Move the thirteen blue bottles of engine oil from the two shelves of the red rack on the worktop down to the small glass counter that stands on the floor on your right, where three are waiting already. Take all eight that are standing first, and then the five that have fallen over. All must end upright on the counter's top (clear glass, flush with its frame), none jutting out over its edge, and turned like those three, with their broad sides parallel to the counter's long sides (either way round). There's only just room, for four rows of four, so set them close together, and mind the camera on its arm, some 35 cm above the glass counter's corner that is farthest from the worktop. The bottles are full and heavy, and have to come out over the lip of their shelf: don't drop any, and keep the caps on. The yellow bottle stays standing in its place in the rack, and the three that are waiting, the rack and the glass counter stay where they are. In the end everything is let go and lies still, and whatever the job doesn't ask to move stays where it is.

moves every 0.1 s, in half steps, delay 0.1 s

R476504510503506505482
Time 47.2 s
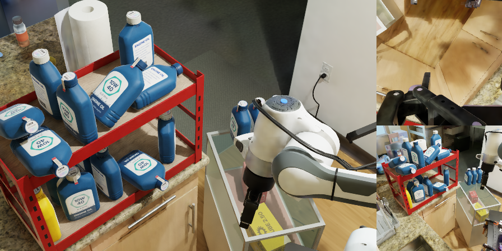C546 R536755418486598487470483406088e648692364

R453508519508514509482
R407518539516532511484
R373530550522546511494
R349538560524556509500
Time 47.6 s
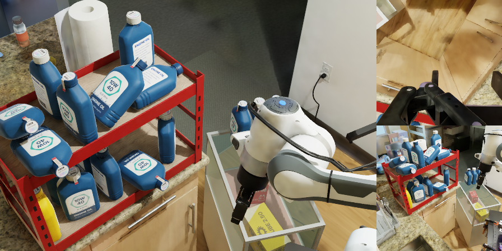C546 R528755422480598493464486408070e645690364

R341544566527560506500
R339544578529560509500
R338538588530558511500
R339530600535552517500
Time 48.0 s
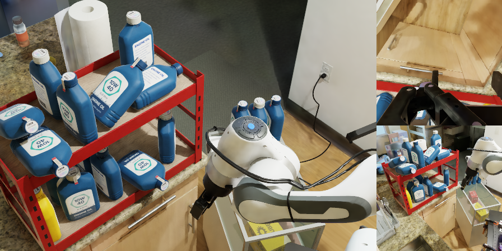C546 R506761429474596513439495421070e628681366

R339524609537546522500
R341520616541538529500
R342516618544532534500
R357512610542524535500
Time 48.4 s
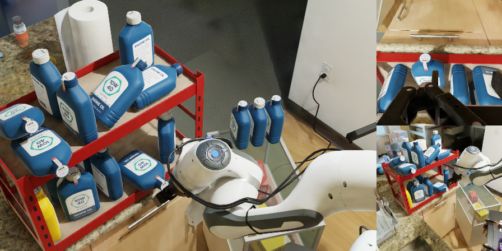C546 R484764444469586540423502436070e606675369

R388510584529516529500
R399506572526512526500
R415500562520508525500
R407496566526508526500
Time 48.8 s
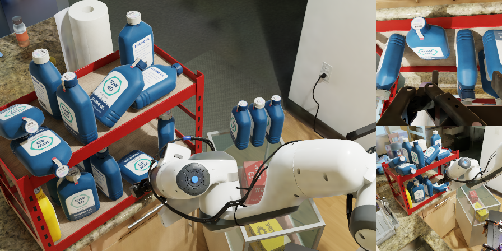C546 R469767457463573557418502443070e590675377

R416496559522506523500
R399498574529510527500
R419496564525508522500
R400496570531510524500
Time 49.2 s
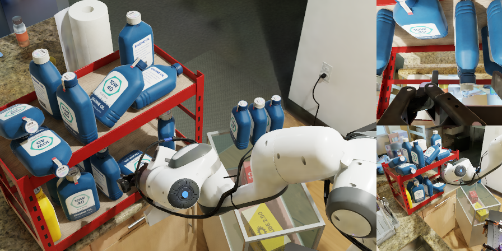C546 R459767465457560568416501446070e581677387

R387498577536510525500
R392498568535510523500
R403502555529508521500
R431504536517504513500
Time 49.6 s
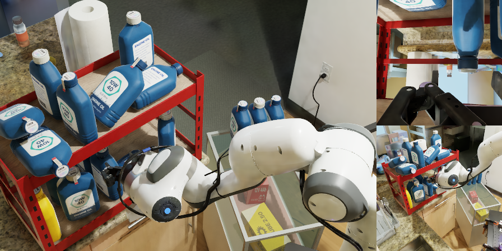C546 R447767475456542579413501450070e572682397

R456498522510502509500
R475492514505500506500
R487488509505500504500
R493488504
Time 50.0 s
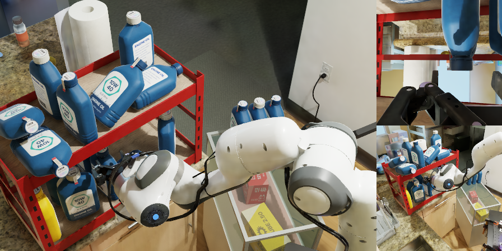C546 R441768478455537581413500452070e567685402

R493490502
R496494501
R496498501
hold
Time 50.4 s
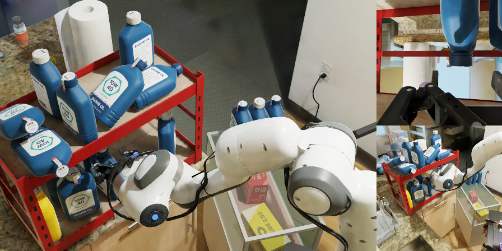C546 R440767479455535582413500452070e567685402

hold
hold
hold
hold
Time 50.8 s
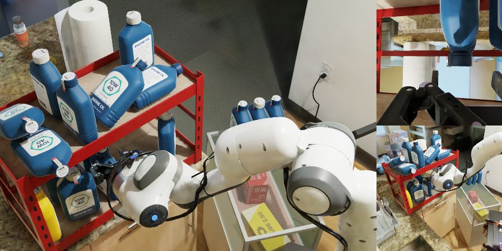C546 R440767479455535582413500452070e566686403

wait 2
R492506514
R483514528500498500500
R474524545
R468534559498496501500
R468536559
R469534555
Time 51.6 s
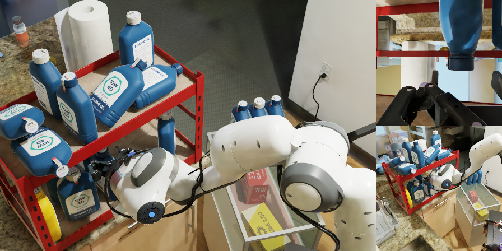C546 R437769484454534582413501451070e564688406

R473526542
R478520531
R484512518496496499500
R491506510496496499500
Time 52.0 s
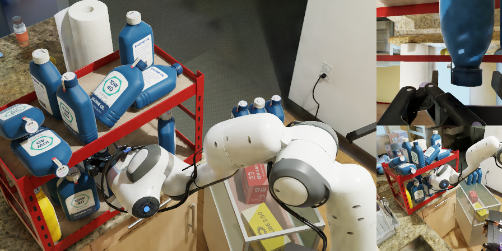C546 R434773490454534582412500452070e560693411

R495504503497496497500
R498502501497494497500
R500502500497494497500
R500504500497494497500
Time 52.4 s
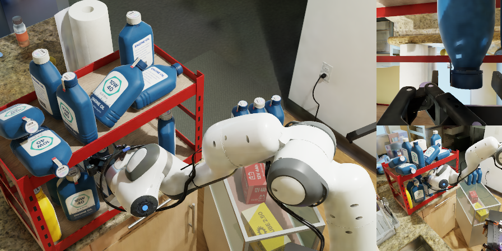C546 R433773491454534582413499452070e560694412

hold
hold
hold
hold
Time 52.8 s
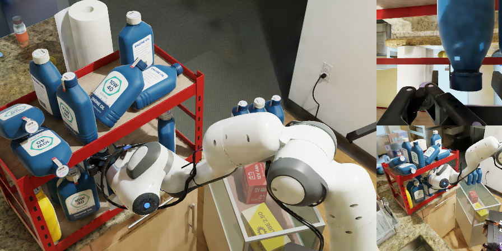C546 R433774491453535581413499450070e560694412

hold
hold
hold
R501498498500500500460
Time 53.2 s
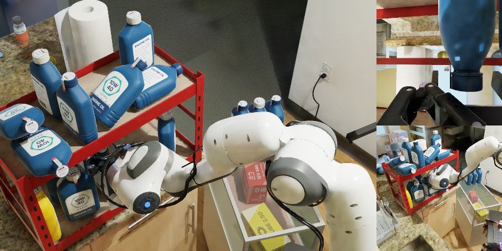C546 R433774491453535581414500449070e560694412

R501498498500500500460
R501498498500502500460
R502498499500502500460
R502498499500502500460
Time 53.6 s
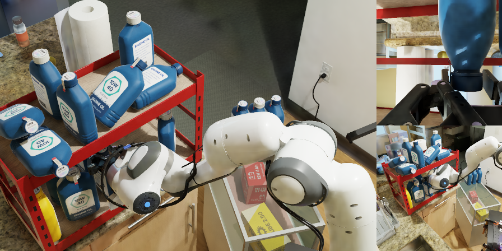C546 R433774491453535581414500449043e560694412

R502498499500502500462
R502498499500502500462
R502498499500502500462
hold
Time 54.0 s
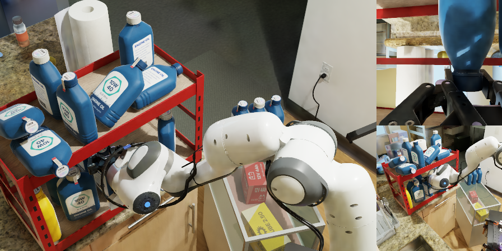C546 R433774491453536581414500449039e560694412

hold
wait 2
R506482495
R511464493
R521440477508502502490
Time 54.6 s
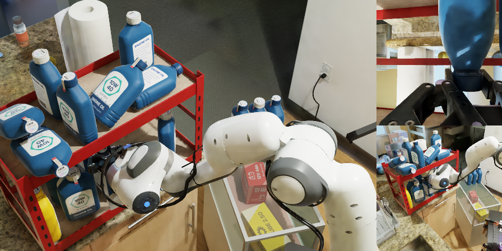C546 R433774491453536581413499450039e560693412

R532414463515502506490
R547390445524504511490
R559372434528506517490
R582384412523508515490
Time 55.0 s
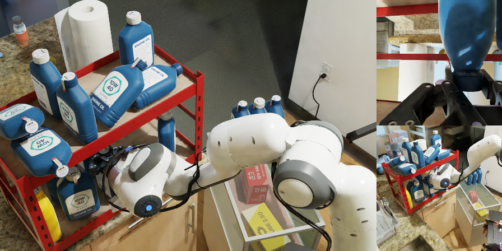C546 R436769486454534582413501451039e563689407

R602402397515508513490
R621434386503508505490
R637458382494510500490
R651474392488510499490
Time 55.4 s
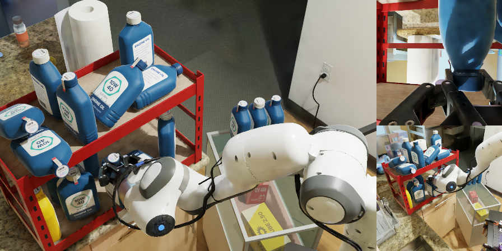C546 R447763471456532584411501454039e572681394

R657482400487510496490
R668484439489512495490
R675484473491514495490
R673484520496516499490
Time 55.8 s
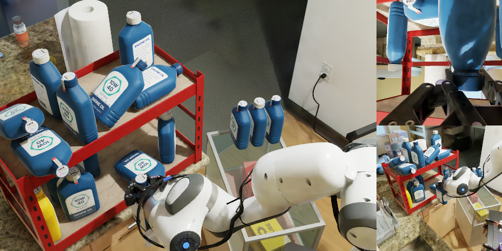C546 R469768457464543583408500460039e585676379

R666484553498518501490
R654484579501518502490
R641486594503518505490
R631486601505518506490
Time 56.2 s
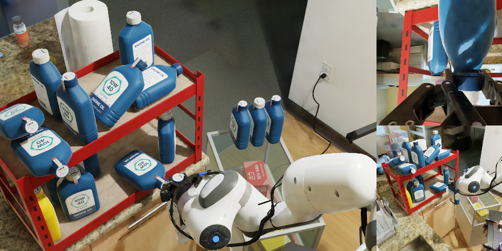C546 R494772464475548584405502470039e596675370

R623486605506518508490
R618490610506516508490
R611492612506516508490
R604496622506516508490
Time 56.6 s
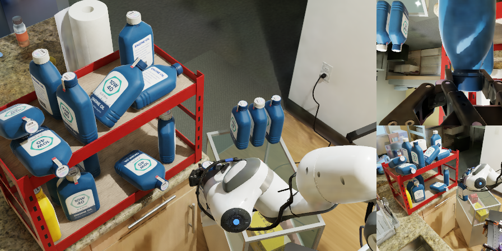C546 R516777479485549586402503481039e598675371

R593504630506516508490
R579512642506514508490
R563518654506512508490
R544522669508510509490
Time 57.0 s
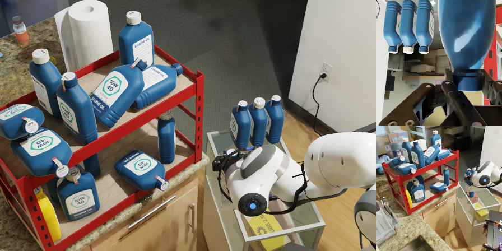C546 R534781495494548588400503492039e597675378

R530528680508508507490
R510534691508506507490
R496538697511504505490
R474542699513502506490
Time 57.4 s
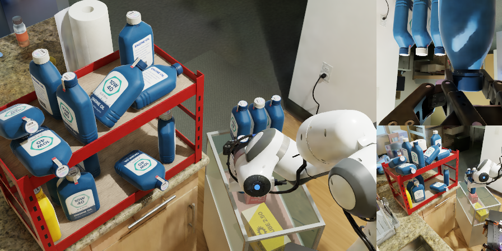C546 R543787516500547588400502498039e590677394

R461544701513500504490
R449546702515498505490
R444544703515498505490
R444542696517498505490
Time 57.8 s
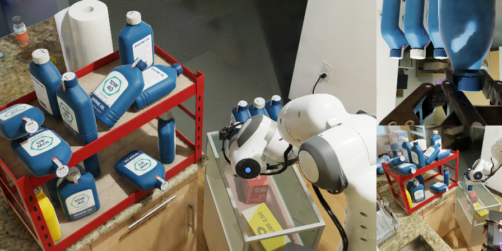C546 R541796539502544590400502501039e581686414

R448540691517498505490
R453532672515496505490e476610616
R457526652513496504490e487604600
R464514623512494503490
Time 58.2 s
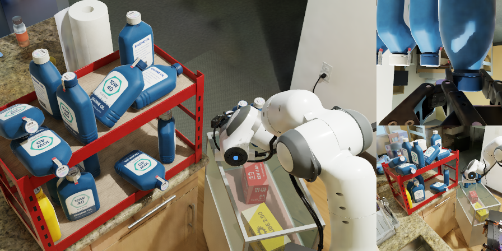C546 R536804561503540591400501502039e575699430

R470504600512494501490
R475494572510494501490
R479486550508494500490
R482480534506494500490
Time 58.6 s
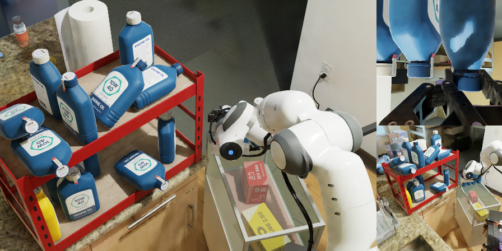C546 R534808572502538592400500503039e574708438

R486476527506494500490
R489476524505494497490
R489478522505494497490
R492482521504494499490
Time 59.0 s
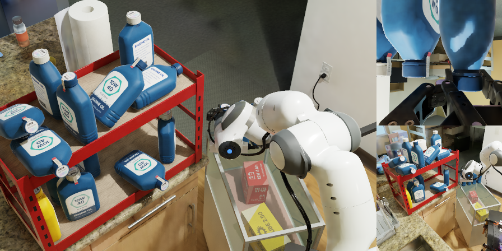C546 R532807573502537593400500502039e574709439

R494490513
R496498507
R498504501
R497504497
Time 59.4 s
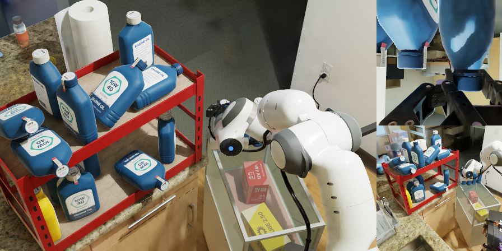C546 R532805576500535594400501500039e574710440

R497502497
hold
hold
hold
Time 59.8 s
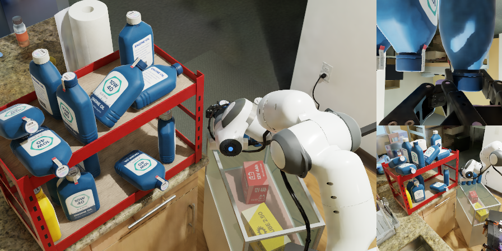C546 R531806576500536593400500500039e574710440

hold
hold
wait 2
R502508501
R503514503498498501490
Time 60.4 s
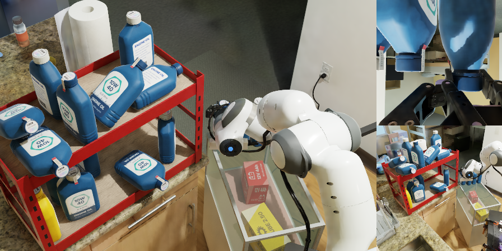C546 R531806576500536593400500500039e574710440

R503518503
R505524506
R504526507
R502526507e513518519
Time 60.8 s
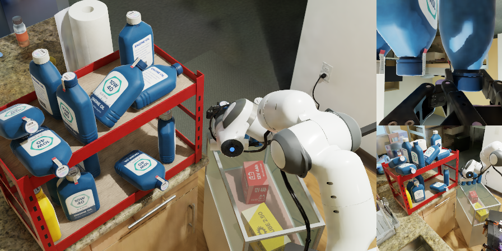C546 R532808576499536593400499499039e575711441

R500522506e514516517
R500518506
R502516509
R500510508
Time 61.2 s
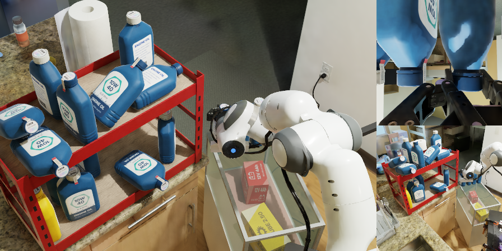C546 R532811576498538593400498498039e576712442

R498508508
R498506506
R501506504
R501506504
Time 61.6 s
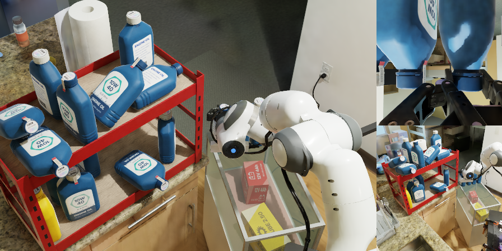C546 R532811576498537593400498498039e576713443

R501506504
R501506504
R501506502
R501506502
R502506501
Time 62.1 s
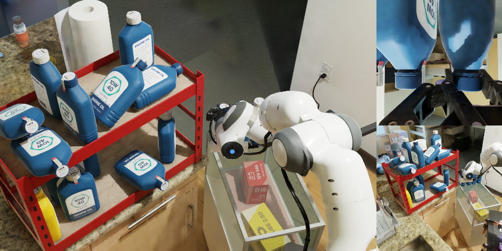C546 R532811576498536593400498499039e576713443

R502506499
R502504499
R502504499
R502504499498500499526
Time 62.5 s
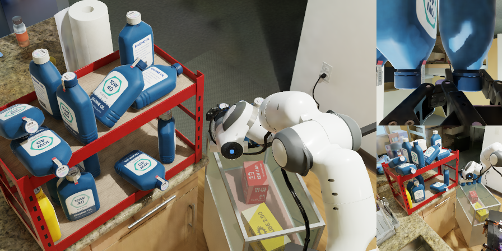C546 R531811577498536593400499499039e576713443

R503504497498500499526
R503504497498500499526
R502510494498500501519
R501514490496500501510
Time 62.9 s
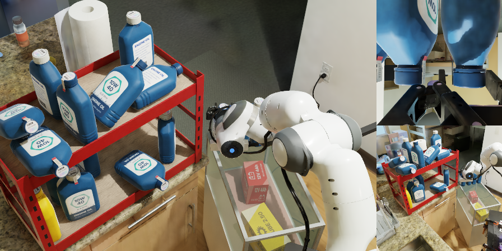C546 R532810578499535594400500499059e576713443

R499516489
R499514489
R499514489
R498510491
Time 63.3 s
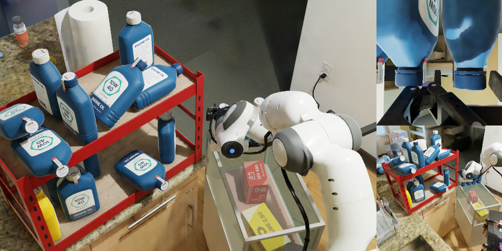C546 R532811577499536593400500499065e576714443

R500504494
hold
hold
R500476500
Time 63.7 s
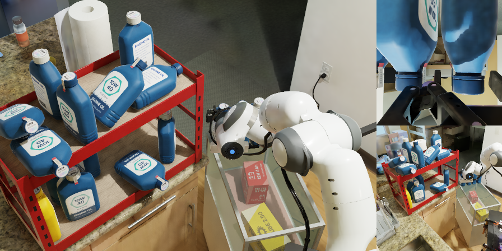C546 R532812576498537593400500498065e576713443

R500452500
R504426480
R510404459
R521406408499498498500
